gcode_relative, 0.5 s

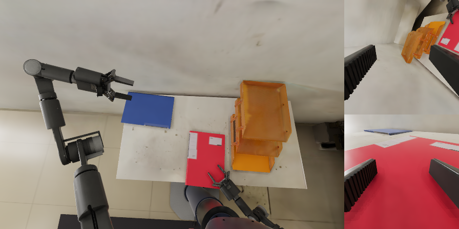R 247 -32 18, 77 60 -20, 61 -79 -1, 74. L 526 391 554, -11 -96 -25, -33 27 -90, 74. Camera 265 226 1119, 29 2 -96, 4 -100 0

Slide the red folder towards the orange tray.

T1 G91 G1 X28.4 Y6.9 Z0.1 A0.0 B0.0 C0.0 S74.8
T2 G91 G1 X0.0 Y0.0 Z0.0 A0.0 B0.0 C0.0 S74.6
